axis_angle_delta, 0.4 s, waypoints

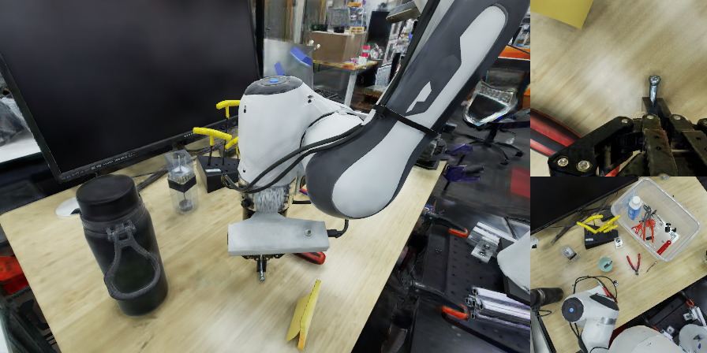R 464 293 14, 0 0 -100, 78 62 0, 6. Camera 293 569 434, 44 -71 -55, -83 -55 5

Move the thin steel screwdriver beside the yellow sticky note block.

position: -0.6 0.4 1.9; rotation: -0.04 0.04 1.00 8.0; gripper: 0.0
